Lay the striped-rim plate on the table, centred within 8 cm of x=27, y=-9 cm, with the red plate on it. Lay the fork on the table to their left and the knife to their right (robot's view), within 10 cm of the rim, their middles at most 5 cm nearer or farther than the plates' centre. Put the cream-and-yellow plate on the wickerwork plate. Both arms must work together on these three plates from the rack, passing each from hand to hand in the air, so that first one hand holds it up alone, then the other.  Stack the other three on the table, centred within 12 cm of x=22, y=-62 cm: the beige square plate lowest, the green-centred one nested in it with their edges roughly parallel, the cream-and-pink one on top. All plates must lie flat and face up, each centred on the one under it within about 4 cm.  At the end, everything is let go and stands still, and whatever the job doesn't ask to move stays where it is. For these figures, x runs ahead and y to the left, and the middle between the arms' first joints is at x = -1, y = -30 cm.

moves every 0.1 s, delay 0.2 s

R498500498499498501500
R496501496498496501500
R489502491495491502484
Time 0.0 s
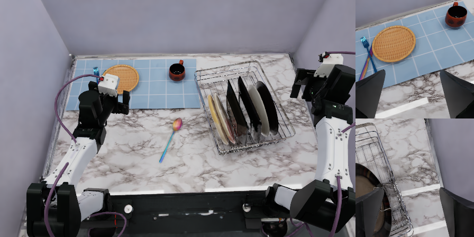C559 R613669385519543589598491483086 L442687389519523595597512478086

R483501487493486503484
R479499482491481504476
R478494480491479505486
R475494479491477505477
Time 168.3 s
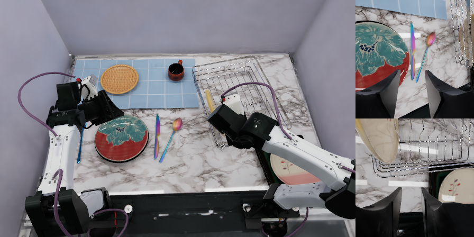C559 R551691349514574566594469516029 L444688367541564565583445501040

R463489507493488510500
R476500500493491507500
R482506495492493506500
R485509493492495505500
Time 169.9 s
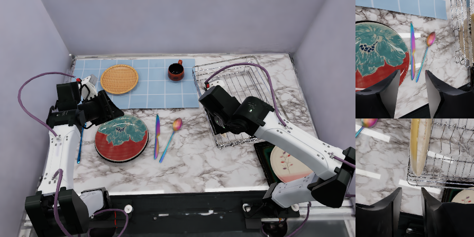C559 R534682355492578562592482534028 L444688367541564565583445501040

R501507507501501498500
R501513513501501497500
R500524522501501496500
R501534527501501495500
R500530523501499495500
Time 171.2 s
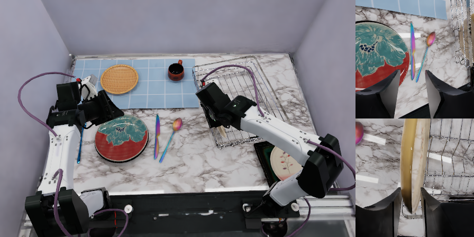C559 R534698369497578563593480530026 L444688367541564565583445501040

R501505498499497498500
R502506498499497497500
R502505498499498498490
R501503499499499498490
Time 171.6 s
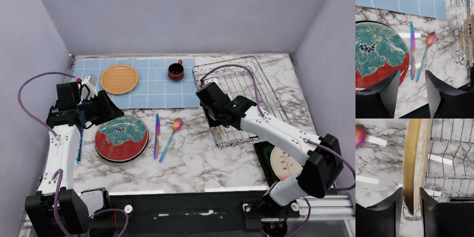C559 R533698369496577563593480531024 L444688367541564565583445501040

R500501500500499499493
hold
hold
hold
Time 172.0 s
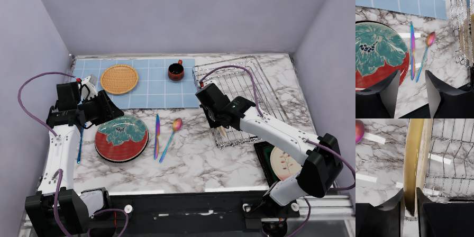C559 R534699369496578563592479532015 L444688367541564565583445501040

R501499500500501500486
R501499500500501500486
R501499500500500500489
R501499500500500499489
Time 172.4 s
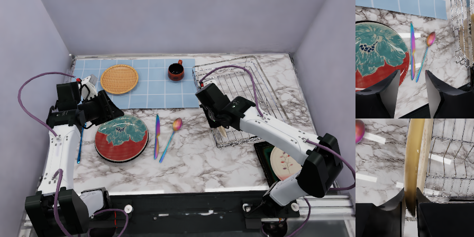C559 R533699369496578562592479532012 L444688367541564565583445501040

R501499500500500499489
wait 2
R501496500500500501490
R501492500500500502490
R501481499500500504490
R499470498499500507490
R496456497499500507490
R493445498501500508490
R491439501503501507490
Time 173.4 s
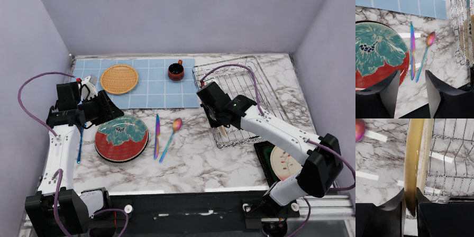C559 R534698368495580560592481533012 L444688367541564565583445501040

R491441502504502506490
R494446502503501504490
R499449501503501503490
R501451502507498501490
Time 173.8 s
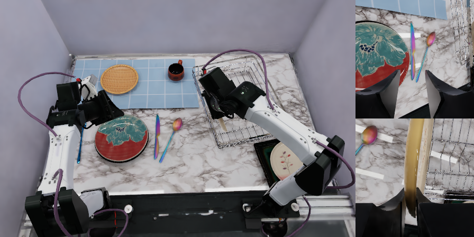C559 R532683369491580559593486534012 L444688367541564565583445501040

R502453504511495499490
R498458507517491497490
R495460511522488496490
R491460513526486496490
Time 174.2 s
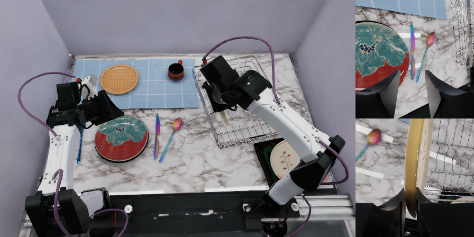C559 R532673369490579560592484537012 L444688367541564565583445501040

R489459516530485498490
R489460516531485498490
R487460517531486498490
R484462517531486498490 L503496500499500498500
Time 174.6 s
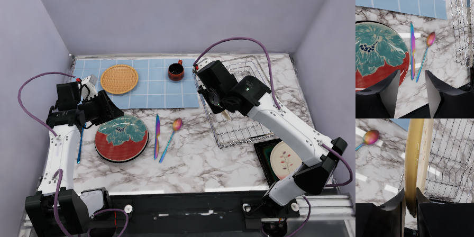C559 R530672369486574566582471549012 L444688367541564565583445501040

R481463516531486499490 L505493499498500497500
R481465514531485499490 L513482498496501491500
R480462513532485500490 L520471498494501487500
R480459513532486501490 L528461497492502482500
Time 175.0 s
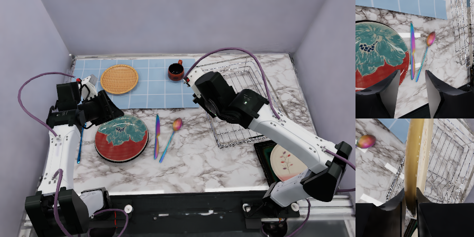C559 R526673370480564574567454558012 L444688367541564565583444502040

R479457513532486502490 L533458494490503479500
R483454513528491505490 L526470492490502482500
R483454511527491505490 L526471491489502482500
R483454509528490505490 L527469490487503481500
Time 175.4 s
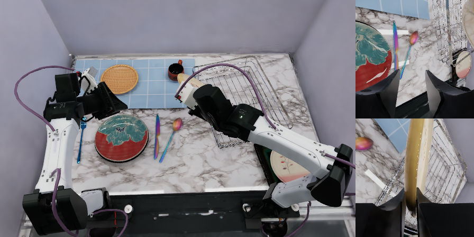C559 R521676370472555578550439561012 L450678368550560562575434503040

R486455507525493507490 L524472492490503484500
R485456505525491507490 L525467492490503483505
R483453506526490507490 L525467490489503482505
R485453505524492509490 L522471492490503484500
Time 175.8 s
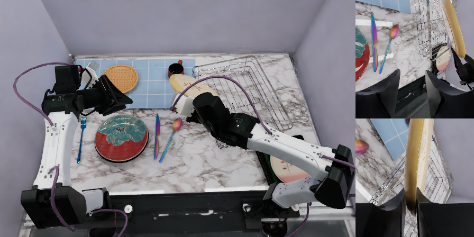C559 R518677371466548580536428559012 L456670367559557557565425507040

R484453503524491509490 L521470492490503484500
R483452502524491510490 L520473492490503485500
R483452501523491511490 L519473492491503486500
R484451501520492512490 L516478494493503489500
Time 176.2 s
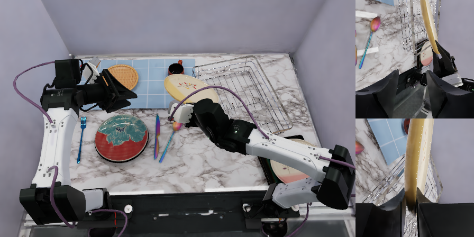C559 R515678371461542582524419554012 L462662366567552553555417512044

R482451500522490512490 L513482494493502491500
R481451499523489511490 L511485495494502492500
R481454498522488511490 L509487495495502493500
R480452497522488511490 L507490496496502494500
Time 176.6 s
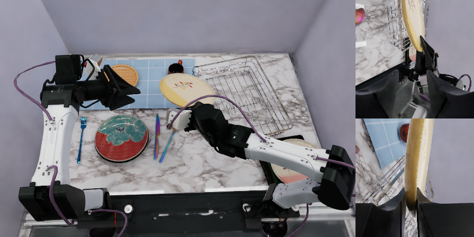C559 R513679371457538582517414548012 L465657365572549550548414515044

R480450497522489513490 L506492496497502496500
R481449497522489513490 L505494497498502497500
R483449497520490514490 L505494497498502497500
R484449497518491514490 L504495497498502497500
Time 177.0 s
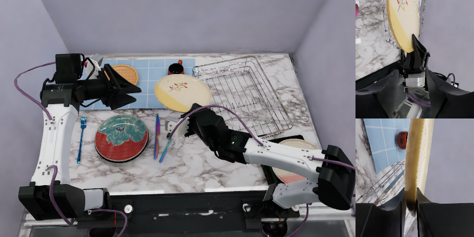C559 R510681370450533581505408540012 L466655365573547549545412517044

R485449497518492514490 L504495497498502497500
R486450498516493515490 L504496497499502498500
R488451498514495516490 L503497498
R489452498512496517490 L501498499
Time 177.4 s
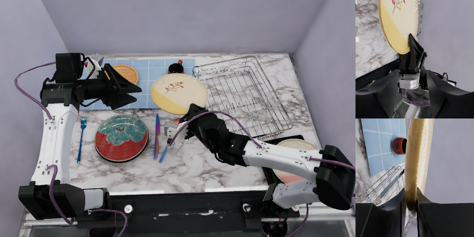C559 R508681370446529579499406533012 L467654365575547548544412518044

R490452498511497518490 L500499500
R491454498510497518490
R491455498510497517490
R492456499509497517490
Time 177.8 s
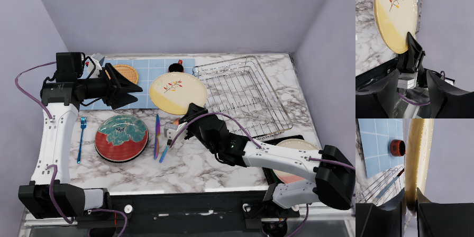C559 R508680370445527579498405531012 L467653364576546546543411518044

R494460499509498515490
R496465500507499513490
R497473501506500511490
R498482502504500507490
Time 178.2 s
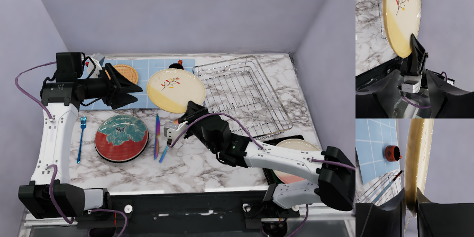C559 R506674369441520578504404527012 L468653364576546546543411518044

R498489502502500505490
R499494502
R499497501
R499498501
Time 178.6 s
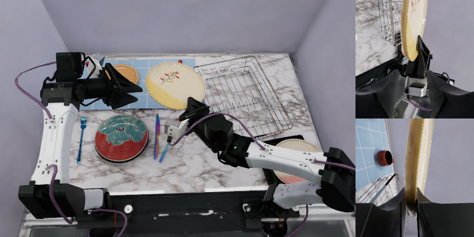C559 R506669369440512579511403523012 L468653364576546546543411518044

R499499501
hold
L506507503500500499500
R498499500 L512513505501500498500
R498499500 L522521511502500497500
L529526515502499496500
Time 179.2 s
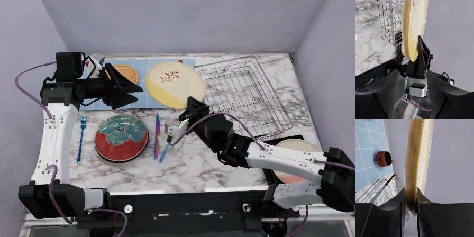C559 R506669369440512579512403523012 L468654364576546546543411518044

L524517516504498497500
R500503500 L524511520506496498500
R500504500 L524508525506495499500
R500504500 L523510523505496500500
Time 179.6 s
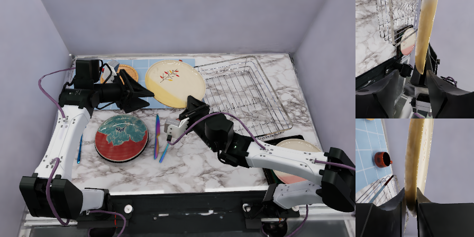C559 R505668369440511579512403523012 L476662366579544542540410519044

R500503500 L518512521502496500500
R500503500 L507510516502495501492
R500503500 L502506511502496501492
R500503500 L500505507502496501494
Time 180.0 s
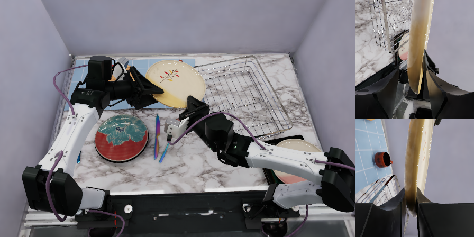C559 R505668369440511579513403523012 L483664370579542544539409516044

R500503500 L500505505
R500502500 L500505504
L500506503
L500505502500499500484
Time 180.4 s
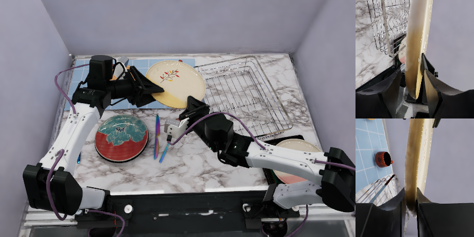C559 R505668369440511579512403523012 L483664373578542546539409515037

L500502501500499500484
L500499501501500500489
hold
hold
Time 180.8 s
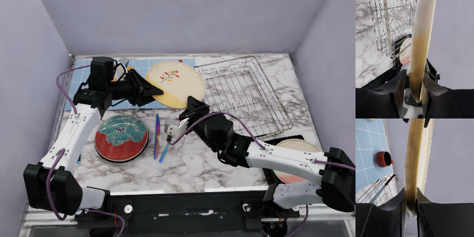C559 R505668369440512579512403523012 L484666373577542547540410516022

hold
L500500499500500500478
L500500499500500500478
L500500499500500500487
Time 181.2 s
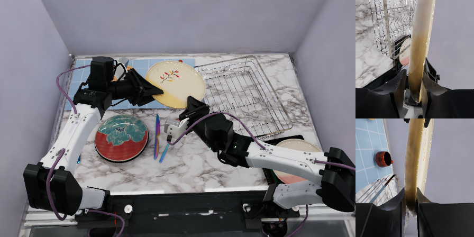C559 R505668369440512579512403523012 L484665373577542547539409516017

L500500499499500500489
L500500499499500500489
L500500499500500500489
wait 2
R500501500500500500504 L500499499
R500503500500500499500 L500498499
R501511498498499496518 L501493500502501498490
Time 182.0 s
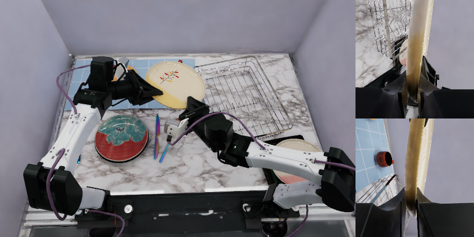C559 R505669369440512579512404524012 L484665373577542547539409516012

R503519496496499493518 L502488500504502497490
R511521486496499492524 L503486500506502497490
R519525476494500490510 L504480501508503496490
R530525466494501489510 L503480502509503496490
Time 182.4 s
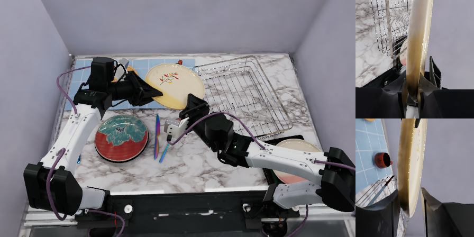C559 R505667369439510579513404523030 L483667373577543547540410518012

R538528462492502488500 L501481504509502497490
R540531468492504487500 L499483506510501497490
R547536479489508486495 L492488514510499498490
R550550488484510482495 L487492520510498497490
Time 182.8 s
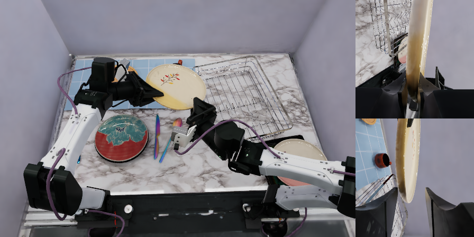C559 R510662360437507577516404521042 L484666372578543546539410519012

R549561493481511479500 L484492525511497496490
R536563495482508479494 L488489521511499496490
R540564499481509479494 L487491524512499496490
R545564502480510480500 L484491527513498496490
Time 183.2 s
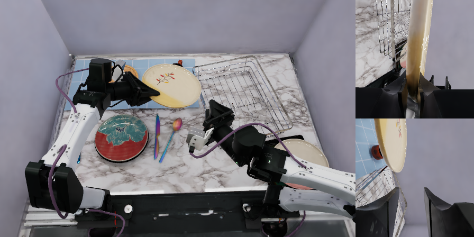C559 R520657355440506580520405523037 L481669375575544549538410522012

R554563503479512481500 L478495533513497495490
R545557500480510483500 L482493529512498495490
R542558497479508484495 L482492529513499495490
R542561496478507484495 L482491529513499495490
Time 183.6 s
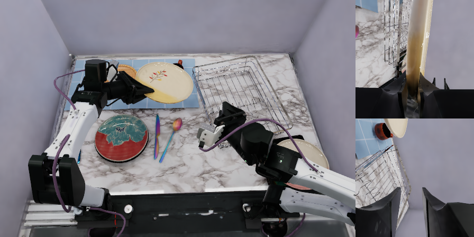C559 R534662358450517585518406529032 L474675383571544555536410525012

R549559496477509485500 L477491533514498495490
R538555494479507486500 L482488526513499495490
R537555490478506487495 L482490526513499495490
R539556489477506488495 L482489526513499495490
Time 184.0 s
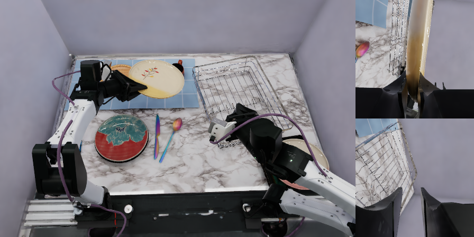C559 R544667360458525587517408535027 L468680390568544559535410527012

R548557490476509488500 L478491530514498494490
R551558487474511489494 L474494533513497494490
R548560483473510490494 L472495533513496495490
R547560480472509491500 L473493533514496495490
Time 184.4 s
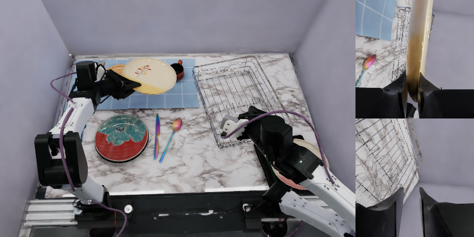C559 R558671361469533589520411540022 L459686398563542565531409528012

R535554480475506492500 L482486525514499496490
R534554478475506493495 L480486525515498496490
R534554475474506493495 L478488527515498497490
R541555474473508494500 L473492531515496497490
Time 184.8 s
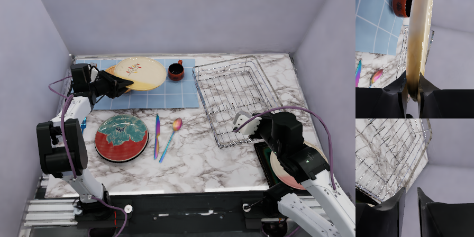C559 R571677360481543588524415547017 L451693405558541570527409531012

R545557471471510494500 L469496533514495497490
R541557468471509495500 L467495534514494497490
R537557467470508497500 L467491536516494497490
R536557465470508498494 L467488537517493498490
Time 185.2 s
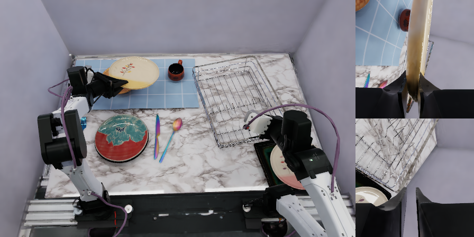C559 R584682359493552585529419551013 L443701411554539574522408533012

R535558463469508500494 L467486539518493499490
R533559462469508502500 L467482540519493500490
R531559461470507503496 L467482540520492501490
R529558460470507505500 L467483539521492501490
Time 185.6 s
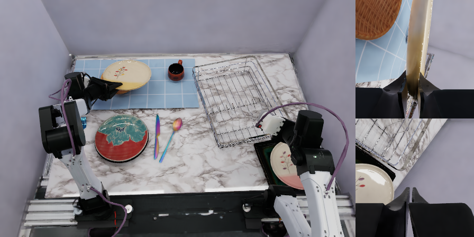C559 R597687356506560580534423555004 L436710416549539578516408536012

R524557460471506506500 L469484536520492501490
R522556460473506508500 L474482531519493501490
R521554460474506509500 L479477527517494501490
R519551461476506509500 L483472524517496502490
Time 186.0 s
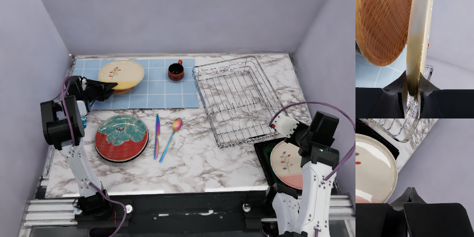C559 R614693350520569569540430559000 L427720423542537583511407536012

R519551462477505510500 L486467522517498502490
R518550464479505510500 L488466520516499503490
R519548465480506510500 L489465518516500503490
R515546467482505510500 L490465517515500503490
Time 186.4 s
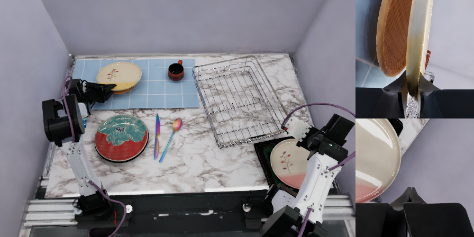C559 R627699344529576558546436561000 L425725425538537585508407537012

R510544470483504511500 L490466516515500503490
R505541472485504511500 L490467516514500503490
R499539474486503511500 L491467516514500503490
R495535476488503510500 L491468516514500502490
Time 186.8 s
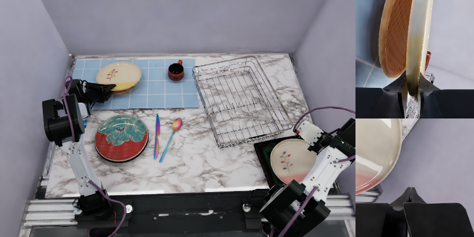C559 R638705339534581548552441562000 L424725425537537585508407537012

R492534476488503511500 L491468515514501502490
R490535476488503512500 L491469515513501502490
R488535476487503512500 L492469515513501503490
R487534476488503512500 L492469515513501502490
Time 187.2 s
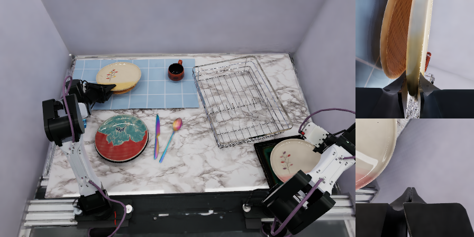C559 R643706338537581546552441562000 L424725425537537585508408537012

R487533477488502512500 L492470514513501502490
R487533477488503512500 L491471514512501502490
R485532477489502512500 L492471514512501502490
R482530479489502512500 L492471514512501502490
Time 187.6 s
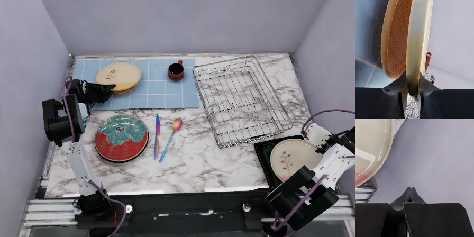C559 R647707337539581544553442562000 L424726425537538585508408538012

R479530479490501513500 L491471514512501502490
R478530480490501513500 L491471514512501502490
R477531480489501514500 L492471514512501502490
R477531480489501514500 L493472513512501502490
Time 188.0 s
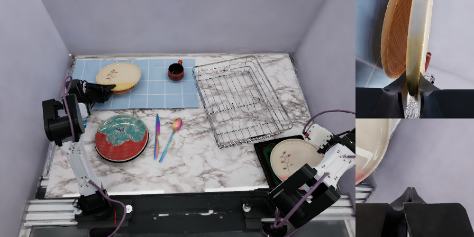C559 R649708337540581543553441562000 L424726425537538585508408538012

R477530480490501514500 L496476509510501502490
R477527481491501513500 L500483505508502501490
R479523483492501511500 L503489502505502501490
R482517488494500509500 L503493501503502500490
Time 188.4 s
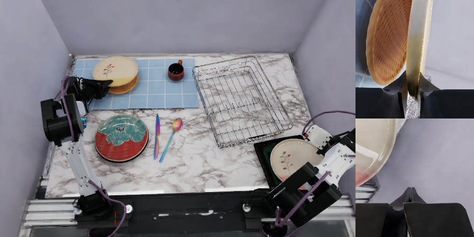C559 R648710335537584540555445563000 L421721429535532588509405531012

R488510492496500506500 L502496501
R492506496497500504500 L501498500
R496503498
R498501499
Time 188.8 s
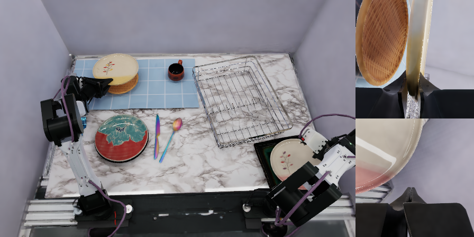C559 R644715332531588535559453565000 L422719429537529588509404528012

hold
R501499502
R501498502
R501498502
